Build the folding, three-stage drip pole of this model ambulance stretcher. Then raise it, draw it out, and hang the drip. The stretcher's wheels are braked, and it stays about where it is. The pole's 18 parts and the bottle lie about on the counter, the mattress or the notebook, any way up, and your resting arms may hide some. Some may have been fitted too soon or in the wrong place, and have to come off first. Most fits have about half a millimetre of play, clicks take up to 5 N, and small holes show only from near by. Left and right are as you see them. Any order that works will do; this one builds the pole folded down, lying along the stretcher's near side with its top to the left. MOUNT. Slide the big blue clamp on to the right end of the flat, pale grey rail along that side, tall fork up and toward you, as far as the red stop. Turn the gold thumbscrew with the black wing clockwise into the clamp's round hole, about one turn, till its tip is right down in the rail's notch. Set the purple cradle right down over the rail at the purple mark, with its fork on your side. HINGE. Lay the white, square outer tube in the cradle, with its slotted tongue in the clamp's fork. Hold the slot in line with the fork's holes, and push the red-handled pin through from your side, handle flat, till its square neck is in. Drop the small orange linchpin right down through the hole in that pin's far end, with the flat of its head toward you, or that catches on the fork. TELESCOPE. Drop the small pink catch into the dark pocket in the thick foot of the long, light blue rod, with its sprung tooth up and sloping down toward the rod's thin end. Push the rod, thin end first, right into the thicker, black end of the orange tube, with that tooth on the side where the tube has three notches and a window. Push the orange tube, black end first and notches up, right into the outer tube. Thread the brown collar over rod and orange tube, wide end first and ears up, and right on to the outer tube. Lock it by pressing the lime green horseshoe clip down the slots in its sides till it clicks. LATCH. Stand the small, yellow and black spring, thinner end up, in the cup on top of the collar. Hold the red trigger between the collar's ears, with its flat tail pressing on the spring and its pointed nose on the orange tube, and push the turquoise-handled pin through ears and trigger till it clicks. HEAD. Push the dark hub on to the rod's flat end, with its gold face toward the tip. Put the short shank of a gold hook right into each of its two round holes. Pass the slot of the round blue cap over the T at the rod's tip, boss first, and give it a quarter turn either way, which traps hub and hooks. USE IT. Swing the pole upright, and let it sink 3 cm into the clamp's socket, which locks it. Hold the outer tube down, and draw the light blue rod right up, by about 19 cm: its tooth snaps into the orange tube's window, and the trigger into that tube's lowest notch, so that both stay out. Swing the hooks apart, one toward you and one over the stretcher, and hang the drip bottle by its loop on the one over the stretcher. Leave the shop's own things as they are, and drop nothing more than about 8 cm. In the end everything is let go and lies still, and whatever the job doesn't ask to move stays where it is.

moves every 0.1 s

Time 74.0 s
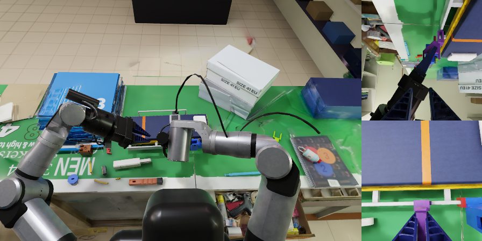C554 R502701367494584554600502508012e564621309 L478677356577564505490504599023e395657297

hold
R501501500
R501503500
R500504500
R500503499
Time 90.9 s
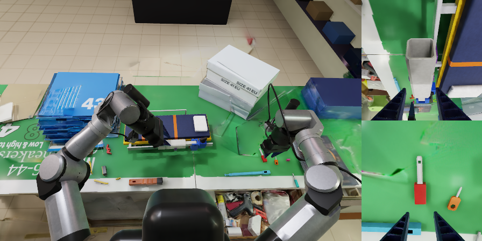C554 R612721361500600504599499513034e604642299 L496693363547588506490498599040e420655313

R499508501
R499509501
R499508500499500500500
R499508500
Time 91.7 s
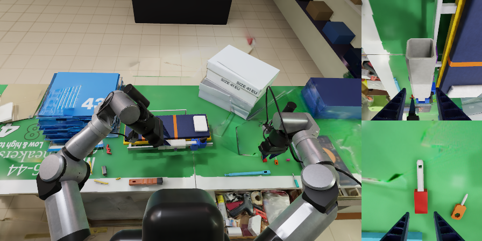C554 R612726362500600504599500513034e604644300 L496693363547588506490498599040e420655313

R499505500
R499505500
R500506500
R500506500
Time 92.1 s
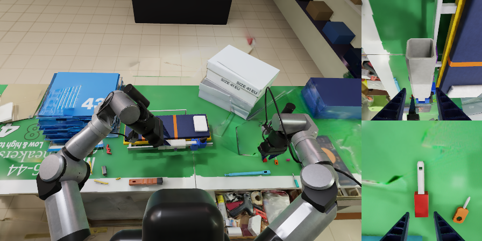C554 R612728362500600504599500513034e604645300 L496693363547588506490498599040e420655313

R500505500
R500505500
R499505500
R500506500
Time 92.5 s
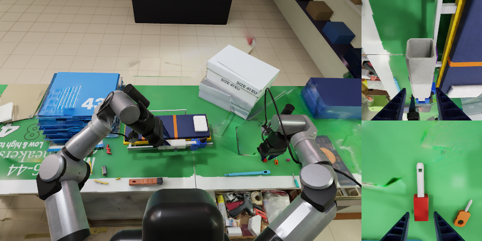C554 R612730362500600504599500513034e604646300 L496693363547588506490498599040e420655313

R500505500
R500503500499500500467
R500501500499500500467
R500501500499500500480
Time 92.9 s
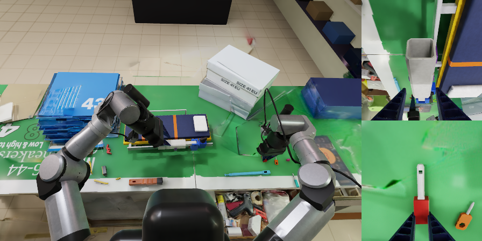C554 R612731362500600503599500513018e603646301 L496693363547588506490498599040e420655313

R500501499500500500484
R500501499500500500484
R500500499500500500484
hold
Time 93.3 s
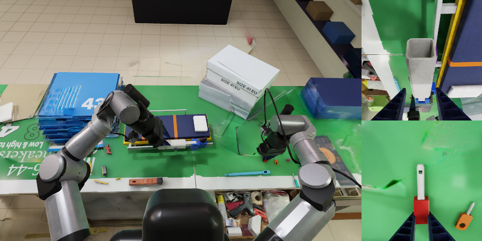C554 R611731362500600503599500513018e603646301 L496693363547588506490498599040e418656312

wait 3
R499488499 L502495496505500492500
R498476499 L504490491510500483500
R488467499 L505489484514500476500
R476465496 L508487480516500472500
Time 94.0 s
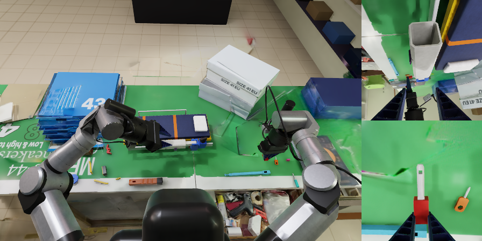C554 R609722360500600502599499512018e604642299 L498688360569570521486485598040e404663304

R459466488502500500490 L507488479516500473500
R449468483 L506490480514500476500
R442474479502499501490 L504493485510501482500
R441479479 L503495489507501486500e491529480
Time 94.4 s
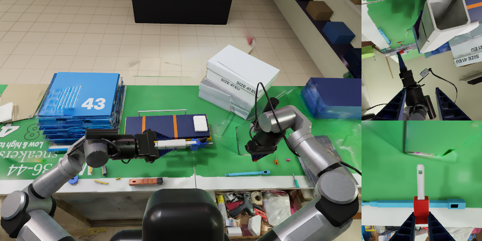C554 R588711352500600503600499509018e605635293 L500683354586541531479472594040e391676291

R441483478 L502497495504500492500
R439485478502499501490 L501500496
R439488479 L501499499
R437490481502498500490
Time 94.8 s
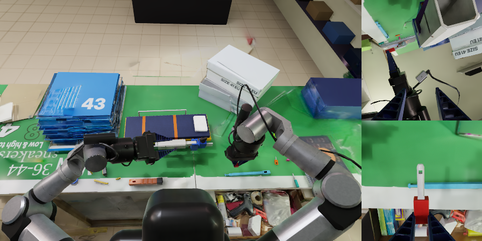C554 R564706342500600505600499508018e602630293 L500683353588536532478471593040e391680289

R436491484502499500490
R435491486
R438492493502499501490
R441492499
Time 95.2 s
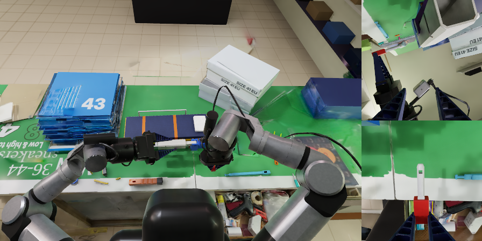C554 R539703337500600506600499508018e591626301 L500682353588536532478471593040e391680289

R452492507502500501490
R462492514
R477494518
R487496519
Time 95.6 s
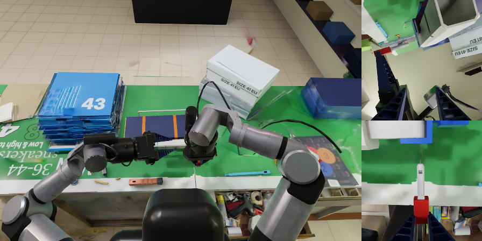C554 R527701342500600507600499508018e580624306 L500682353588536532478471593040e391680289

R495498512
R498499504
hold
R499499501
R499499501
R499499501
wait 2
R499499503502500500490
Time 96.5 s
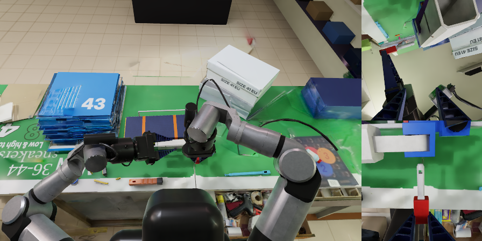C554 R526701344500600508600500508018e578624307 L501683353588536532478471593040e391680289

R499499504503500500490
R499499504
R500499502
hold
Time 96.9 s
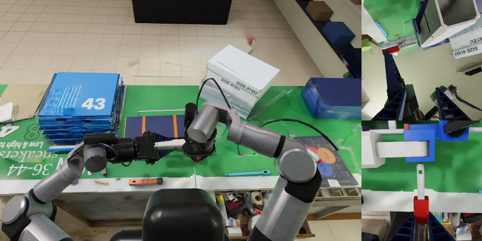C554 R526701346500600510600500508018e578624307 L501683353588536532478471593040e391680289

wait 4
R500500502
R500500504
R500500505
R500501503
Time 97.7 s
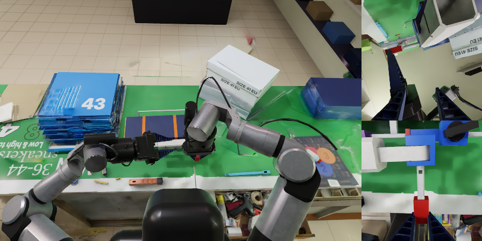C554 R525700347499599510600500508018e578624308 L501683353588536532478471593040e391680289

R500501503
R500501504
R500501504
R500500504
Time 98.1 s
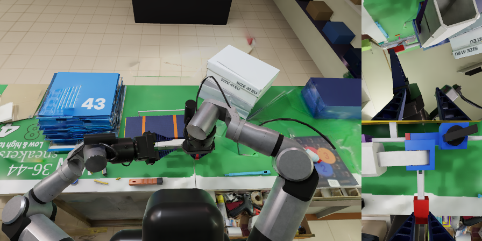C554 R525700348499599510600500508018e577625308 L501683353588536532478471593040e391680289

R500500505
R500501505
R500501503
hold
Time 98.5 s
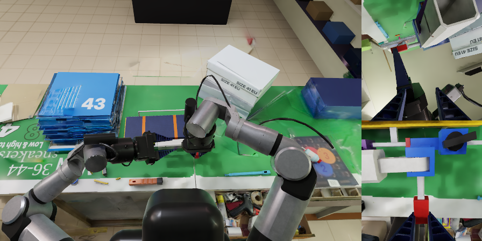C554 R525700350499599510600500508018e576625309 L501683353588536532478471593040e391680289

hold
hold
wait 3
R500500503
R500500505
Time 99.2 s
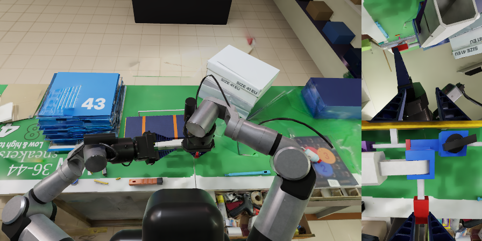C554 R525700351499599510600500508018e576625309 L501683353588536532478471593040e391680289

R500500506
R500500505
R499500505
R500500505
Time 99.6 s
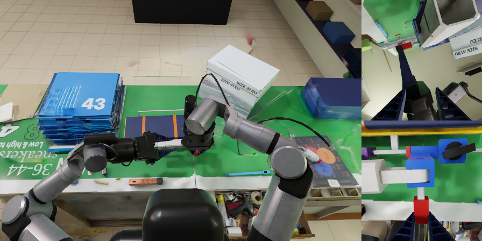C554 R525700353499599510600500508018e574626310 L501683353588536532478471593040e391680289

R500500504
R500500504
R500500504
R500500504
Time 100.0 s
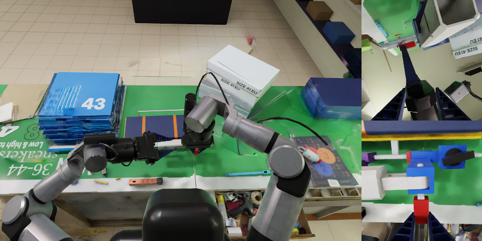C554 R525700354499599510600500508018e573626310 L501683353588536532478471593040e391680289

R500500504
R500500505
R500500505
R500500504
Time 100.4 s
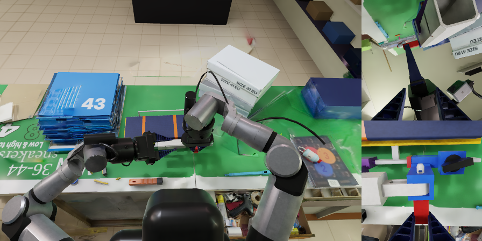C554 R525700356499599510600500508018e572627311 L501683353588536532478471593040e391680289

R500500504
R500500503
hold
hold
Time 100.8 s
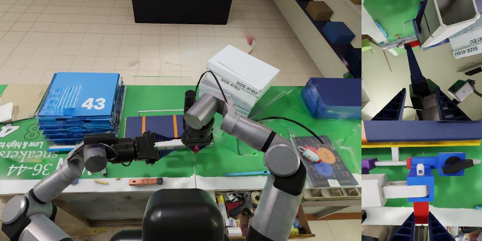C554 R525700357500600510600500508018e572627311 L501683353588536532478471593040e391680289

hold
R500500501501500500514
R500500501501500500508
R500500500500500500505
hold
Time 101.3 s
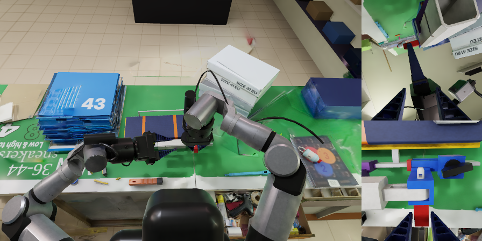C554 R525700357500599511600499508026e572627311 L501683353588536532478471593040e391680289

hold
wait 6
R500487499
R500475498
R504474499501501502500
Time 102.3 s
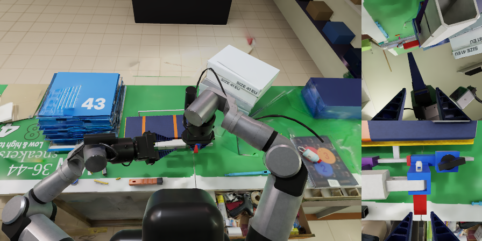C554 R525695356500600510600500508025e572625310 L501683353588536532478471593040e391680289

R510480498
R530487500499503503500
R545491502498504505500
R560499505498506505500
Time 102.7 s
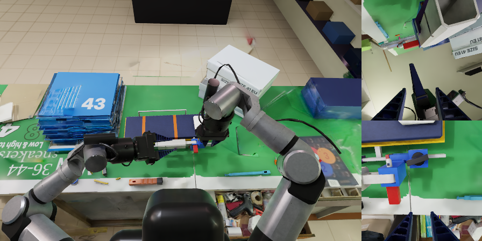C554 R539690357495599509600505504025e582625306 L501683353588536532478471593040e391680289

R563505505498506504500
R565512506498506502500
R565515507499506501500
R565519506499506500505
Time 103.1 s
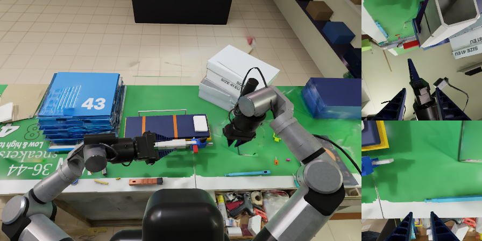C554 R562693359492599507600508498025e594629301 L501683353588536532478471593040e391680289

R564521505499505500500
R563524504499505500500e516509491
R563526504500506499500e512509493
R563527503500506497500
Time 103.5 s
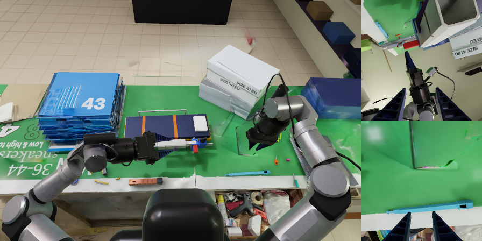C554 R588703361492599507599508491029e601634297 L501683353588536532478471593040e391680289

R562528502499505497500
R560528501499505497500
R558529500499505497500
R548525500499504497500
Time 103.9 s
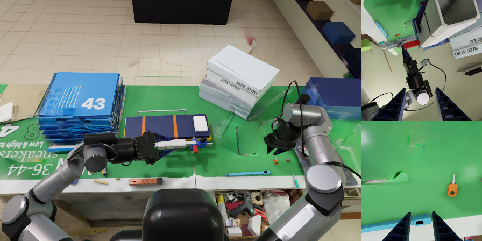C554 R615715361497600506599503485029e603641299 L501683353588536532478471593040e391680289

R541522499499504497500
R529516500499502498500
R522512499499502498500
R510506500
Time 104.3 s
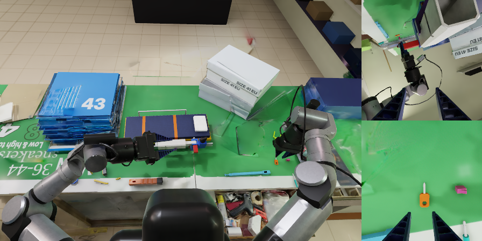C554 R626721361500600505598500483029e602646303 L501683353588536532478471593040e391680289

R504502500
hold
hold
hold
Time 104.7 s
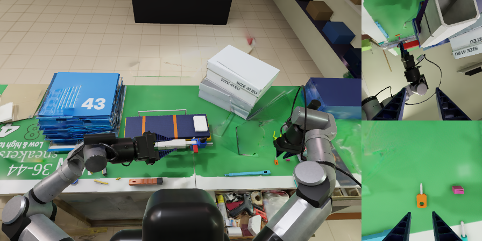C554 R626721361501600505598500482029e602647303 L501683353588536532478471593040e391680289

hold
R500504501
R500508501
R500509500
R499508500
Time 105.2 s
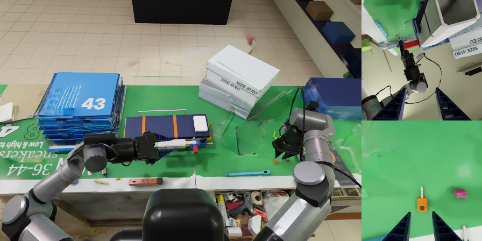C554 R626724361501600505598500483029e602648303 L501683353588536532478471593040e391680289

R500507500
R501506500
R500506500
R499505501
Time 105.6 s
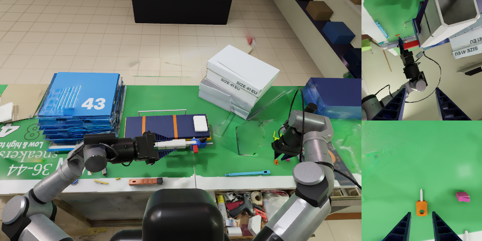C554 R626726361501600505598500482029e602649303 L501683353588536532478471593040e391680289

R499504500
R500504501
R500505500
R500505501
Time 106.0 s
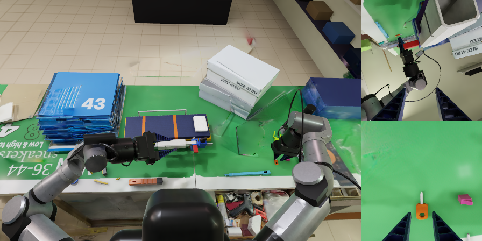C554 R626728361501600504598500482029e602649303 L501683353588536532478471593040e391680289

R500504501
R500504501
R500504501
R499505501
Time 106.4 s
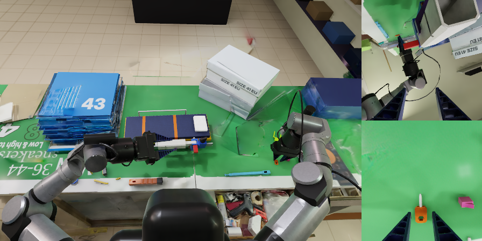C554 R627730361501600504598500482029e602650303 L501683353588536532478471593040e391680289

R499505501
R499504501
R499502501501500500471
R499500501501499500471
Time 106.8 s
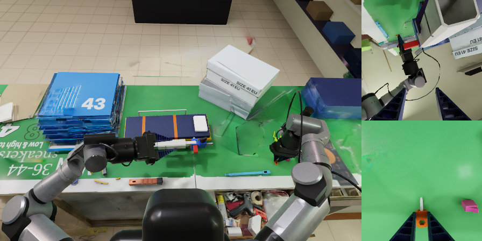C554 R626731362501600505598500482016e602651303 L501683353588536532478471593040e391680289

R500499500500500500484
R500499499500500500486
R500499499500500500486
R501499500500500500486
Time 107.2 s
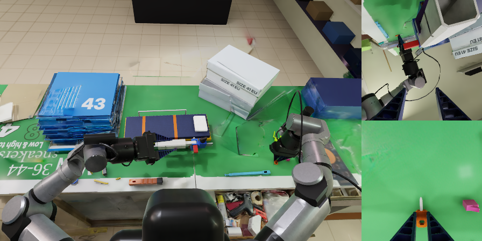C554 R626731362500600505598500482016e603650303 L501683353588536532478471593040e391680289

hold
hold
hold
hold
R499488499 L509497499506505504500
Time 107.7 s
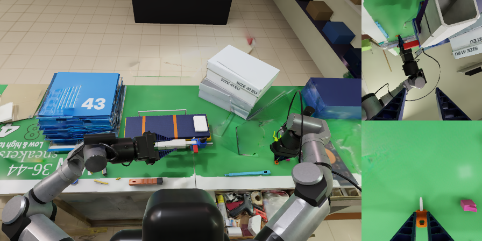C554 R626731362501600505598500482016e602650303 L501683353588536532478471593040e391680289

R498477499 L517494497512509507500
R488473499499504503490 L527490497519514510500
R478476497497507505490 L533491497523518513500
R462473496496510508490 L536493497524520513490
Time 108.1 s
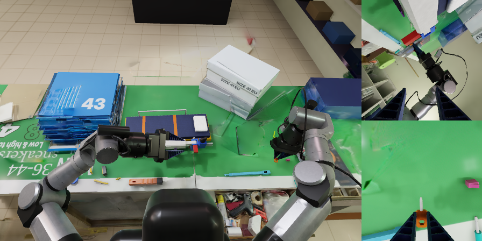C554 R619721360496600501597504475016e601646303 L513680351588542523507442581038e401677300

R450468495495513511490 L536495497524519513490
R444466494494514513490 L536499497524519513488
R445468494493514513490 L536501496524519513493
R442470494493514513490 L535506497523519514491
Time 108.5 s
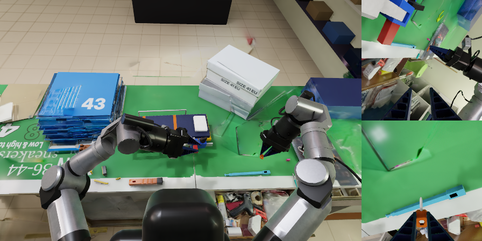C554 R597708357477597494587518453016e599641303 L528680349584553515540423550024e416672311

R441471493493515513490 L535508497523519514494
R441474491493515514490 L530508498520516512500
R441476491493516514490 L525509498517513510500
R444479492494515513490 L518508499513509507500
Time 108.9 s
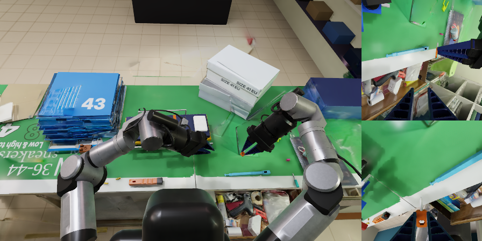C554 R572697353457590492568527431016e601638300 L540684348578562513560421516020e429666317

R447482492495513512490 L513506499509507505500
R455487493495510510490 L506503501505504503500
R462490493496508509490
R473493496497507506490e504494492
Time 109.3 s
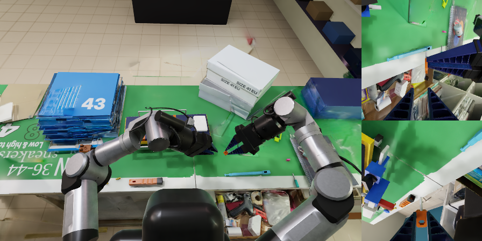C554 R556693351444583493553530421016e605637295 L542685347576563513563423508020e433665318

R481495496498505504490e502494493
R491498498499503502490
R498499499
hold
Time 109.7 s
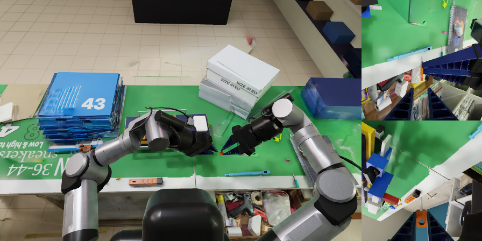C554 R551692350441580495549530418016e605635294 L542685347576564513563423508020e433665318

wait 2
L505504501
L510507502
L511507501
L508505502
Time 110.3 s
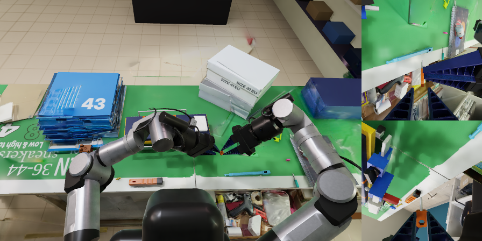C554 R551691350441580495548530418016e605635294 L545687348576564513564423508020e435666318

L507504501
L506503501
L505503501
L505503501
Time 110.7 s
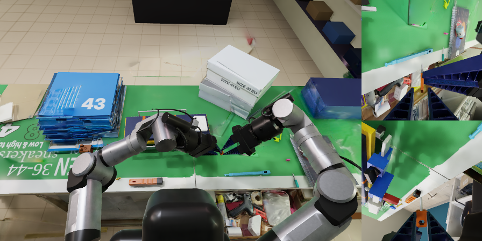C554 R551691350441580495548530418016e605635294 L547689349576564513564423508020e437666318

L505503500
L505503500
L503501500500500499481
L502500500500500499481
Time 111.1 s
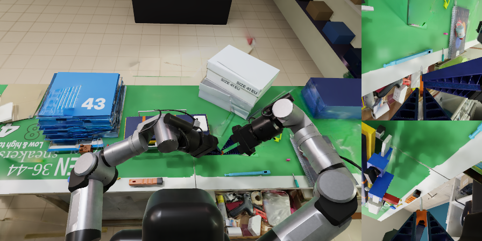C554 R551691350441580495548530418016e605635294 L549690349576564513563423508006e438667318

L501500500500500499493
hold
hold
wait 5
R500500500500500500514
